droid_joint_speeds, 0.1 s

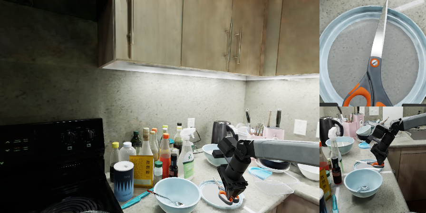R joints -3 142 128 -49 8 13, 552 -38 52, 44 -16 -88, -30 -95 2, 17. Camera 173 491 475, 88 -46 -11, -46 -89 2

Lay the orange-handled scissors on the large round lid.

[-0.01, -0.01, -0.14, 0.13, -0.01, -0.01, 1.00]
